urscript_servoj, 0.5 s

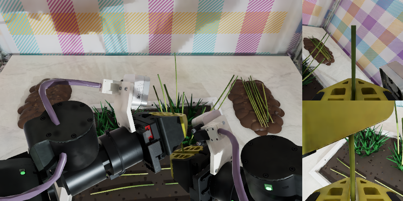R joints 63 48 33 -10 15 21, 182 -48 209, 63 66 -40, 63 -74 -23, 4. L joints -60 70 40 26 -3 -35, 213 -51 275, 53 -84 -7, -67 -47 58, 2. Camera -30 -1 585, 68 -1 -73, -1 -100 0
servoj([1.1044, 0.8364, 0.5819, -0.1705, 0.2638, 0.3734]) # right
rq_move(245) # right
servoj([-1.0535, 1.2211, 0.6967, 0.4596, -0.0465, -0.6045]) # left
rq_move(248) # left

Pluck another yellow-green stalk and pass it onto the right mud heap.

servoj([1.1099, 0.8341, 0.5854, -0.1768, 0.2688, 0.3780]) # right
rq_move(254) # right
rq_move(202) # left
